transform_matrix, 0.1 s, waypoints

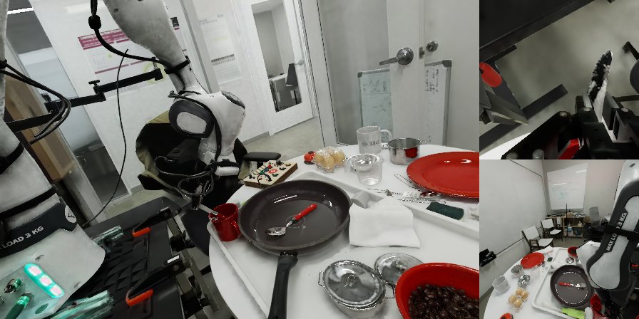R 287 179 119, -49 35 -80, 58 81 0, 16. Camera 241 -483 450, 30 89 -34, 87 -40 -28
matrix: -0.649 0.582 -0.491 0.287 0.467 0.814 0.347 0.179 0.601 -0.004 -0.799 0.119; gripper: 0.016

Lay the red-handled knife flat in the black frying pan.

matrix: -0.649 0.578 -0.495 0.283 0.463 0.816 0.347 0.182 0.604 -0.004 -0.797 0.135; gripper: 0.000
